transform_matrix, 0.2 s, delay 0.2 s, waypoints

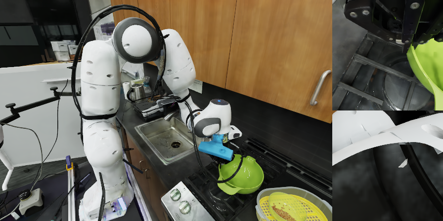R 476 -117 303, 8 -6 -99, 43 -90 9, 4. Camera -5 -503 912, 41 79 -46, 88 -48 -4
matrix: 0.900 0.427 0.085 0.476 0.433 -0.899 -0.061 -0.117 0.050 0.092 -0.995 0.303; gripper: 0.004

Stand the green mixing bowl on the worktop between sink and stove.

matrix: 0.896 0.434 0.093 0.474 0.440 -0.896 -0.065 -0.109 0.056 0.099 -0.994 0.345; gripper: 0.000
